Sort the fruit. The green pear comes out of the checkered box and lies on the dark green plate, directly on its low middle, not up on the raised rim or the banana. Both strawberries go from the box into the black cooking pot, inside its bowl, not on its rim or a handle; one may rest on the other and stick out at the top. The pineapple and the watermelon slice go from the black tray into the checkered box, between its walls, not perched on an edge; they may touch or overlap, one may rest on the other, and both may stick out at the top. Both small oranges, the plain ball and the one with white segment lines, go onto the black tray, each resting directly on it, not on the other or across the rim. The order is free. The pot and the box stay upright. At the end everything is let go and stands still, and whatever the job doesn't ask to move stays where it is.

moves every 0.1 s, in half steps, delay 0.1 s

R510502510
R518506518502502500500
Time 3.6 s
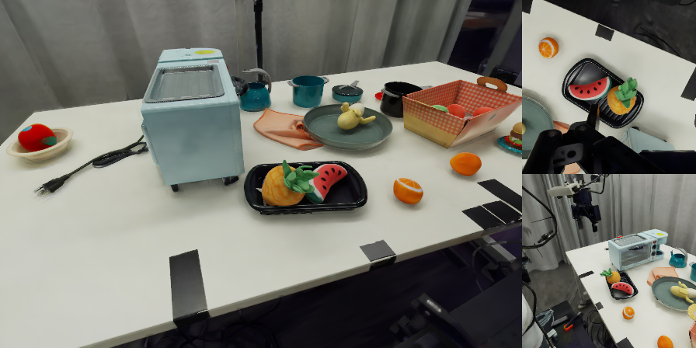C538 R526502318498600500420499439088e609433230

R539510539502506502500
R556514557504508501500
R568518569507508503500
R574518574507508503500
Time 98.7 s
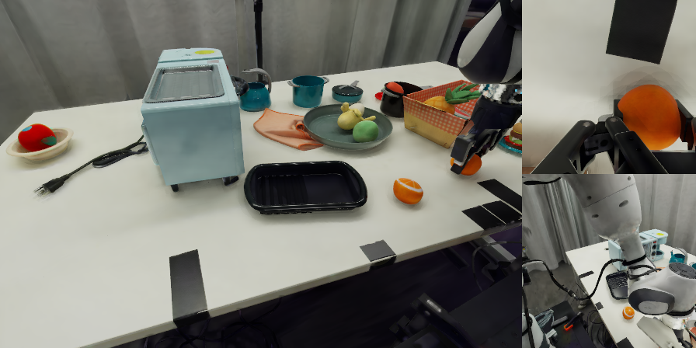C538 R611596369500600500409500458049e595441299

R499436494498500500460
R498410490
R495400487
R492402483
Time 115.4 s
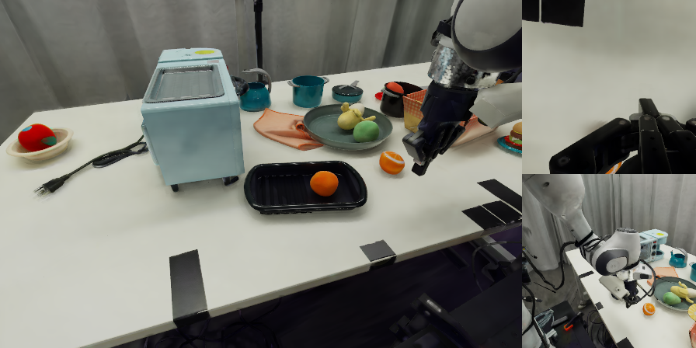C538 R569580347500600500408500460001e593430272

R498504502
R498504502
R498504502
R498504502
R498504502
R501498512500500498514
R500494520500502498507
R504484546500504498527
R505474569500506500518
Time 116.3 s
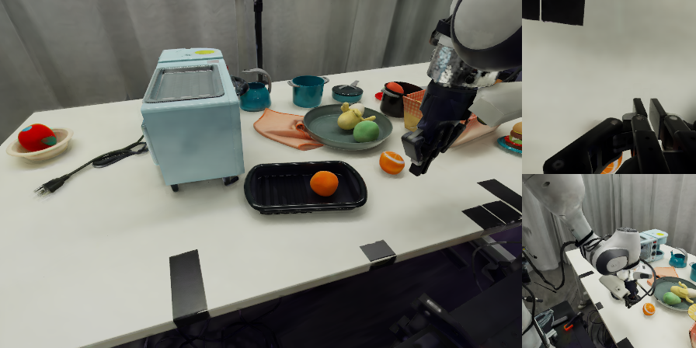C538 R569579349500600500408500460010e593430272

R507468587500508500540
R508468590500510498533
R506478572500508498524
R504488565498508498539
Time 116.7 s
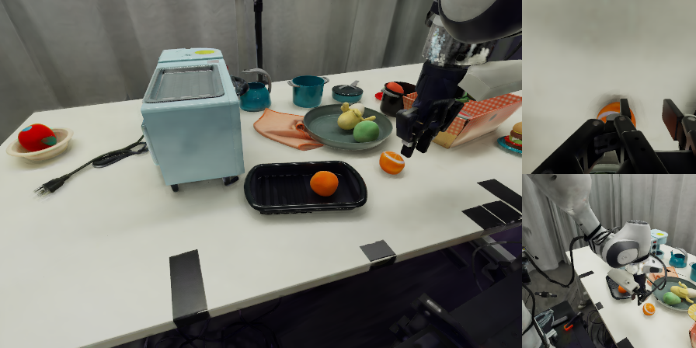C538 R570573360500600501407500464045e592430274

R504494556498506500530
R504496554498506500522
R502496549498506500513
R501498541
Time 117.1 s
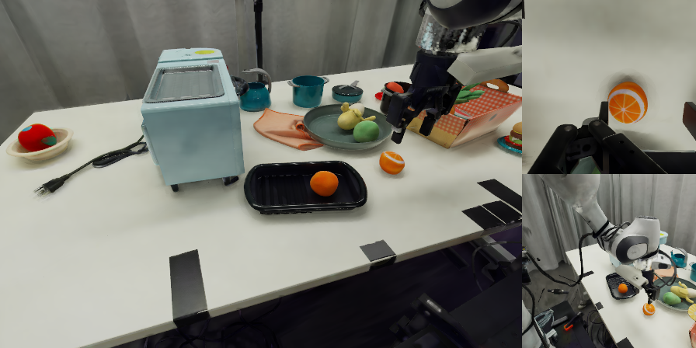C538 R571572366501600501406501465074e591431277

R499504533498504502507
R498510529498504502507
R499514525498504502506
R499516525
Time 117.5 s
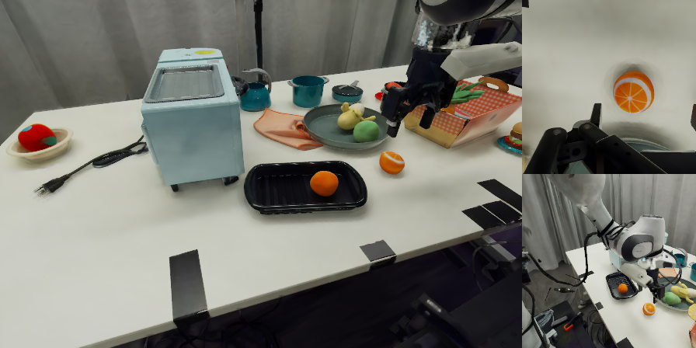C538 R571572370502600501406502467083e590432280

R500516527
R499512523
R498510519
R497506515
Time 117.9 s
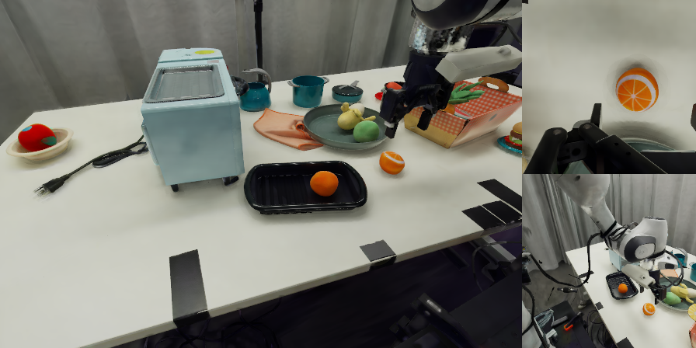C538 R571574371502600500405502468083e589433282

R497504513
R497502513
R497502513
R498502511
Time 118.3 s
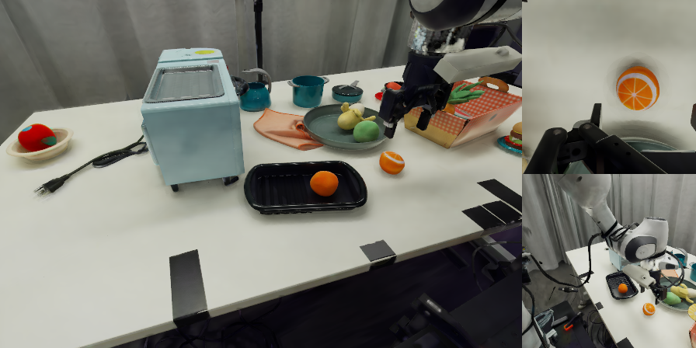C538 R571574372501600500405501469083e589434283

R499504506
R498504502
hold
hold
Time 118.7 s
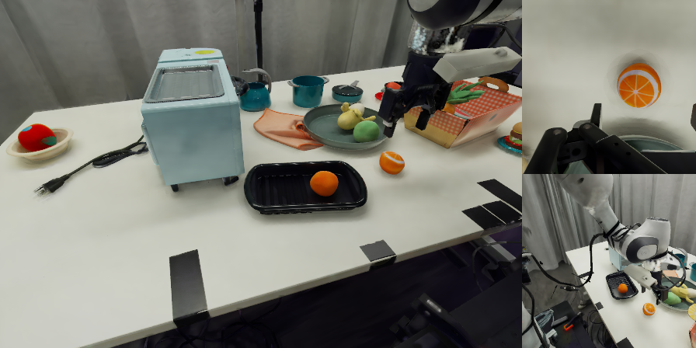C538 R571574373501600500405500468083e589434284

hold
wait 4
R500508498
R500516498
R499540496
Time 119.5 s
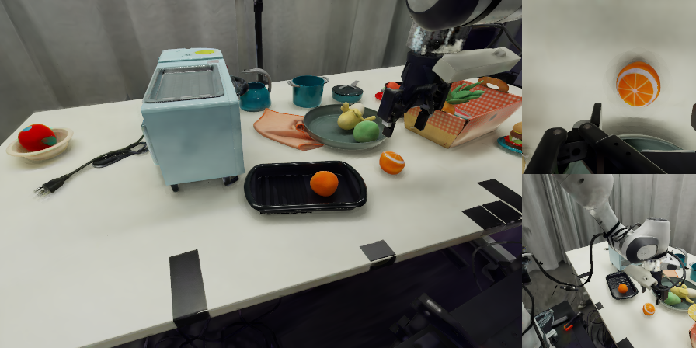C538 R571575373500600500405500468083e588434285

R499560496
R501576494
R501586494
R501582496
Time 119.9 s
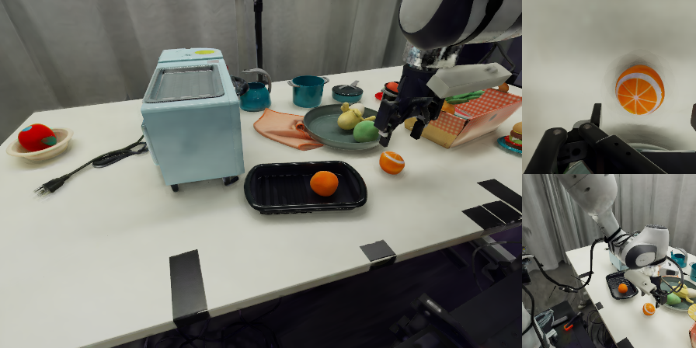C538 R570583373500600501405500468083e586437290

R502574498
R502560500
R500546502
R499532504
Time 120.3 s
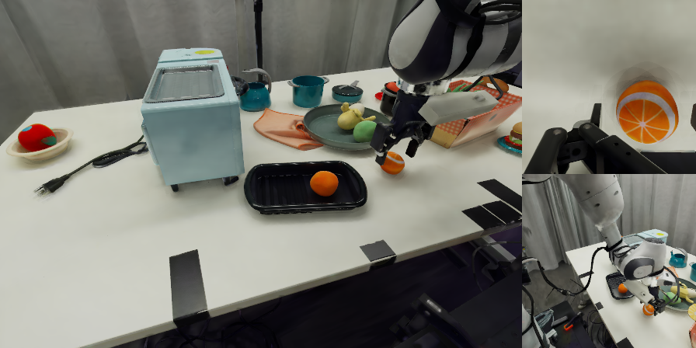C538 R571594372500600500405500468083e583441297

R497522507
R497512507
R497504505
R499502504
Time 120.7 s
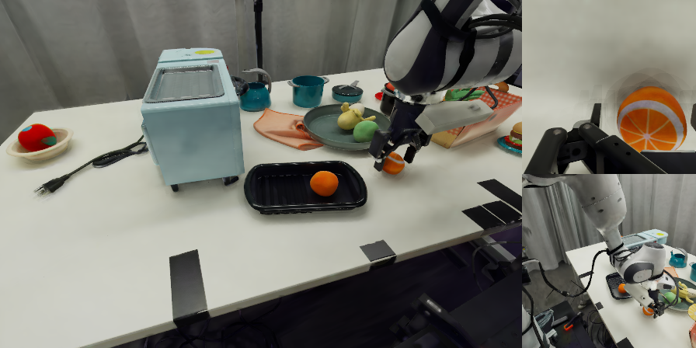C538 R571596372500600500405501468083e583443299

R499500504
R498498502500500500460
R498496500500500500460
R500494500498500500460
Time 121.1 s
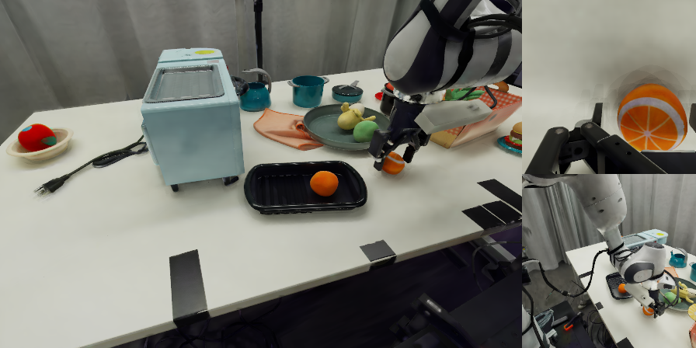C538 R571596373500600501405500468071e583443299

R500492498498500500460
R500490498498500500460
R501490496498500500460
R501478494498500500460
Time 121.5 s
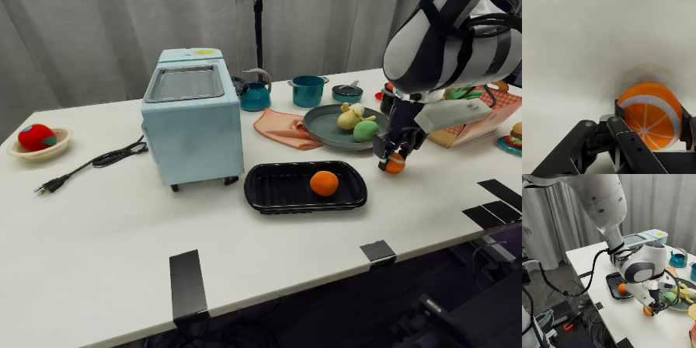C538 R571596373500600501405500468047e583443299

R501468494498500500460
R500440492498500500460
R502414489
R503404487
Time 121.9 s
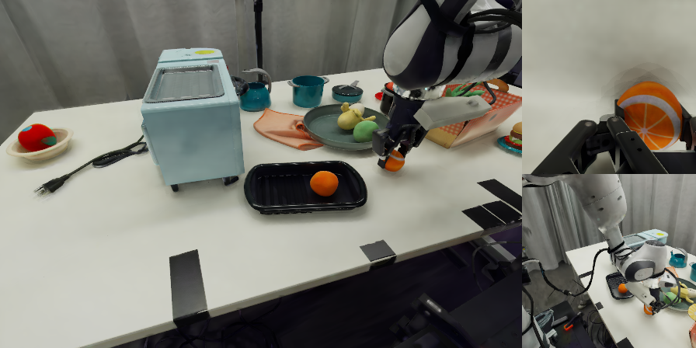C538 R570592374499600501405500468047e584441297

R507404486
R508430482
R508456480
R509476476497502495490
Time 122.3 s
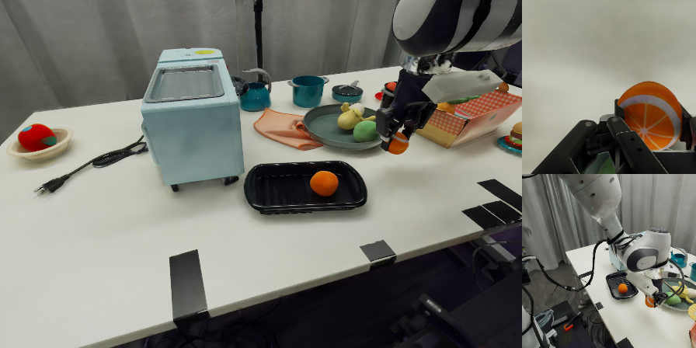C538 R569582376498600502406499467047e586437291

R509488476497502495490
R509490476497504495490
R509490476497504495490
R506488480
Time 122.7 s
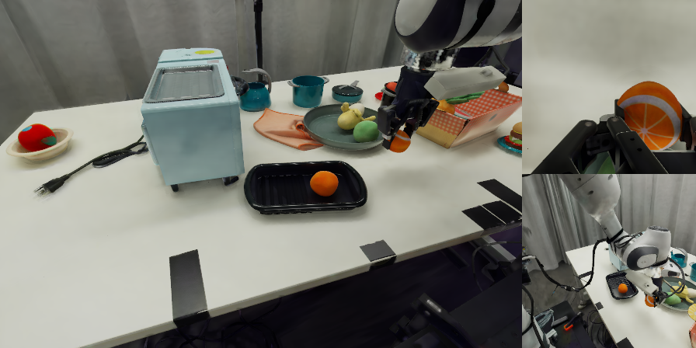C538 R570582374499600500406500467047e587437290

R503488485
R500490492
R502496498
R500500500
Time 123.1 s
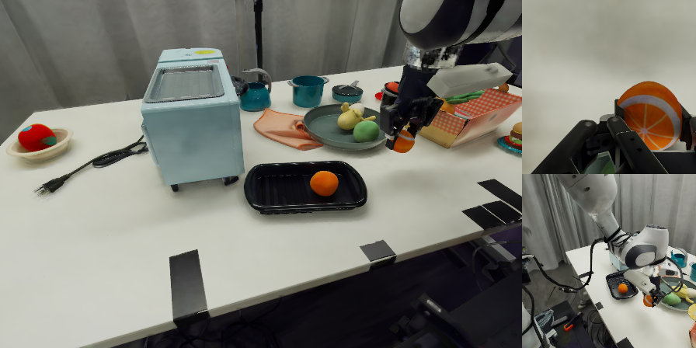C538 R571580372500600500405500468047e587436288

R500504502
R501504504
R499504504
R499504504
R499504504
R499504504
R499504504
R499504504
R492496502
R484488500
R458482493500498500490
R435474484
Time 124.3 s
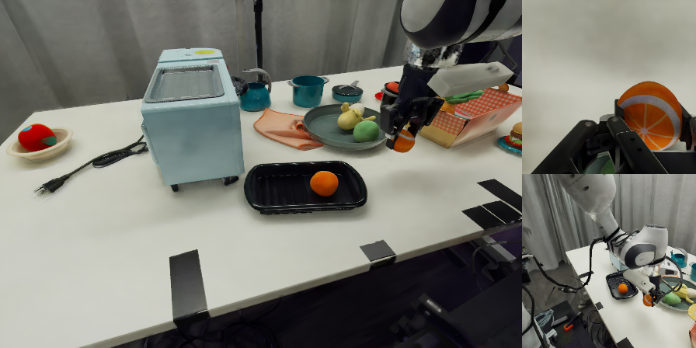C538 R569580372501600500405501468047e587435287

R417472477500496502490
R408470473500494502490
R410472471
R412474470500496500490
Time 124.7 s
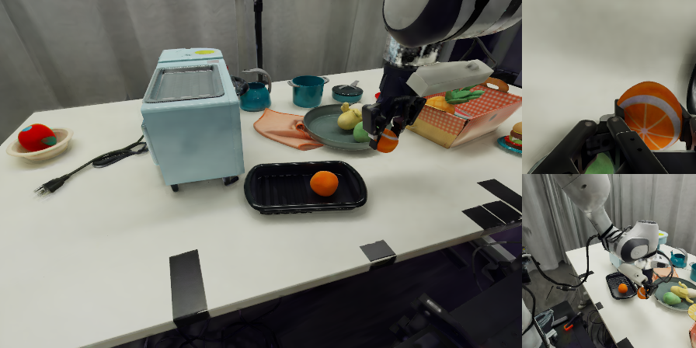C538 R556577369500600500406500465047e585435285

R414478472500496500490
R414478472500496500490
R414480474500496500490
R414480474500496500490
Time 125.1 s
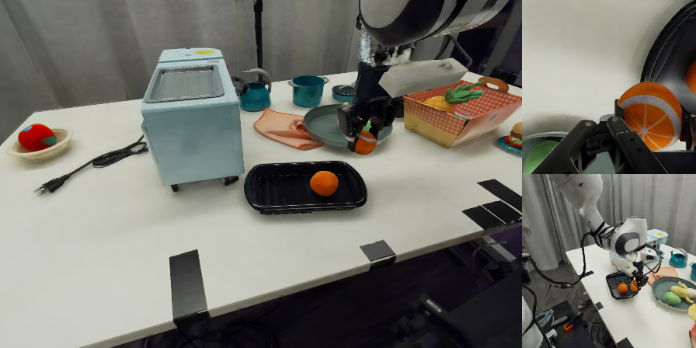C538 R543576365501600500407501463047e582435283

R412482474498494500490
R412486474
R411490477500496500490
R411498478500496500490
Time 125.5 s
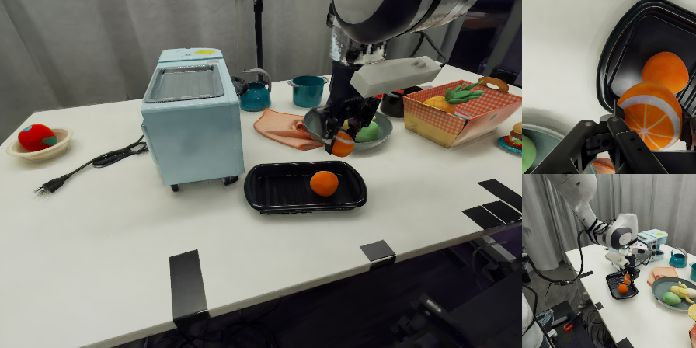C538 R531574361500600500408500460047e580435282

R411510478500496500490
R412520480498496500490
R414534482498496498490
R415544486498494498490
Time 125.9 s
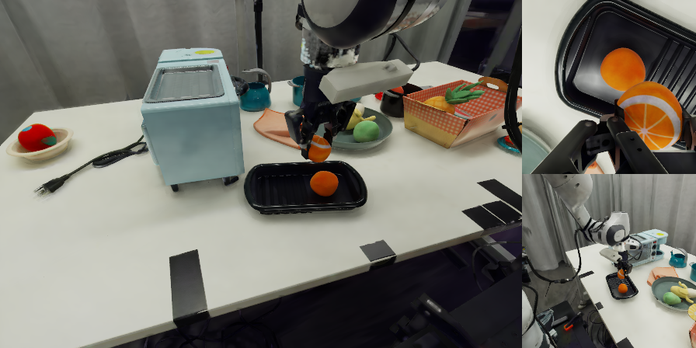C538 R517574356500600501409500458047e575436283

R426558490
R438566495
R453560502
R467556507
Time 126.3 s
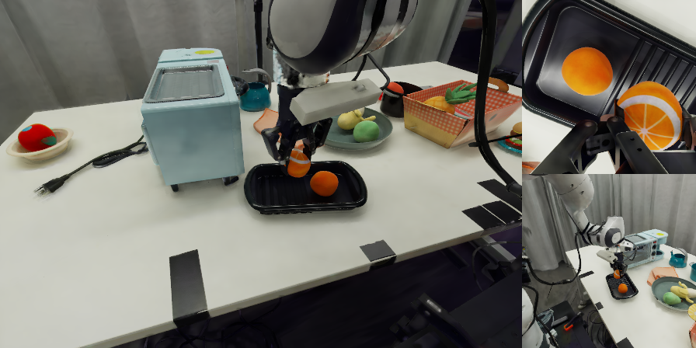C538 R509582352501600499410501456047e570440287

R475550509
R480542511
R481536508
R483530508
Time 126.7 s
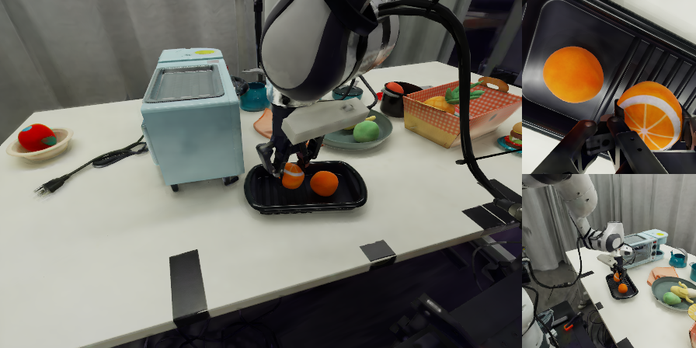C538 R507588353501600499410501456047e566443290

R483524506
R485522507
R487522507
R487524507
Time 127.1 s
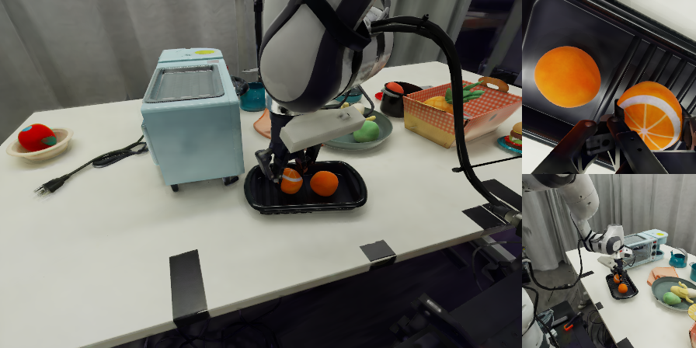C538 R507591353501600499410501456047e564445292

R487522507
R489516506
R489510506
R489506506
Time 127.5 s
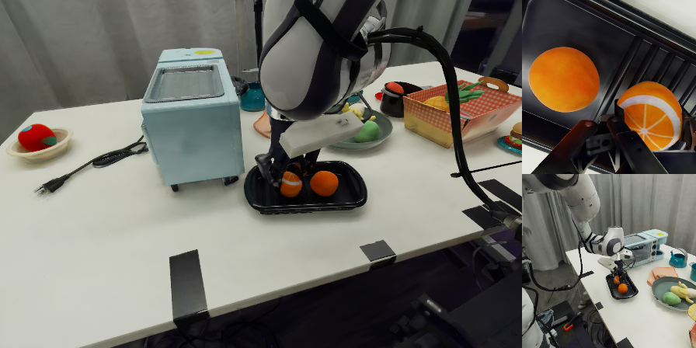C538 R507593353501600499410501456047e563446293

R489504506
R489504506503500503518
R491504504502498502518
R494504501500498502518
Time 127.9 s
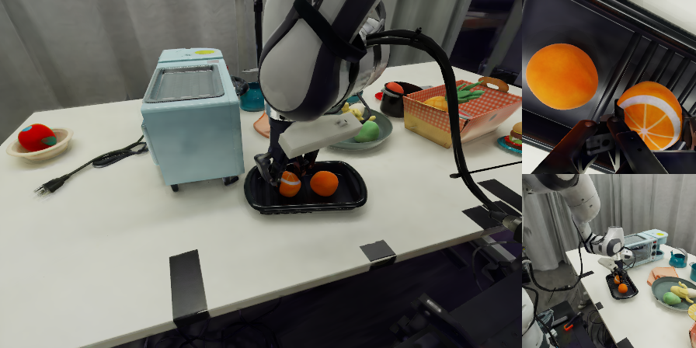C538 R506593354501600500410501455052e563446293

R496504501500500502512
hold
hold
hold
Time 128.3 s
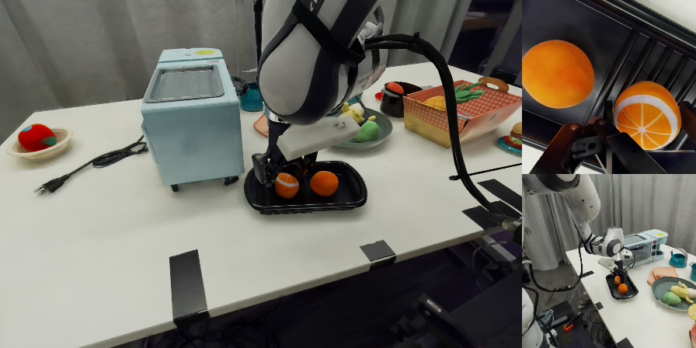C538 R505594354500600500411500455065e563447293

hold
hold
hold
hold
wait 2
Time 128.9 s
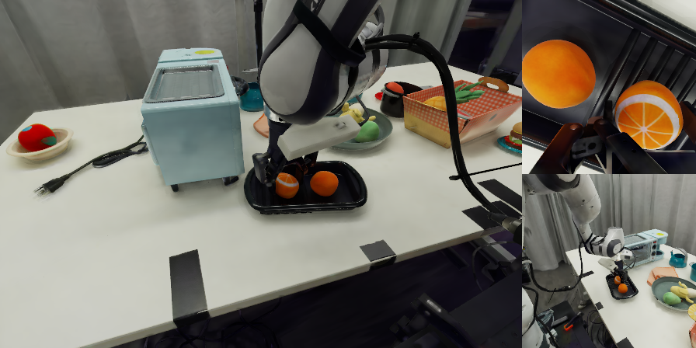C538 R505594354500600500410500455065e563447293

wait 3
R500486498
R500472498
R500444498
R502416498
R505394493498500498507
R508382490497500497507
R510378488497500497513
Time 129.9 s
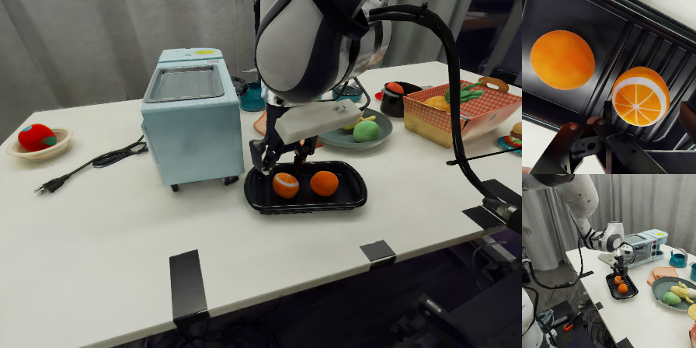C538 R504583355499600501410500456072e567443289

R512382487498500498506
R512386487498500498512
R512388487498500498506
R512402487498498498510
